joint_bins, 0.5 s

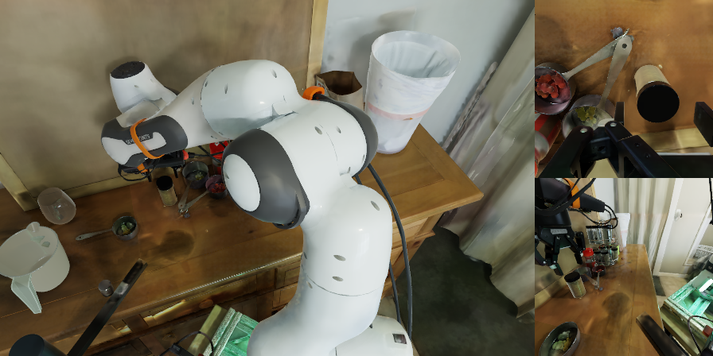R joints 30 19 38 -113 -17 127 38, 251 555 120, 2 2 -100, -64 77 1, 65. Camera -186 25 898, 56 28 -78, 46 -89 2

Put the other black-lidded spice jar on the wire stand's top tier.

130 132 126 127 125 133 130 191
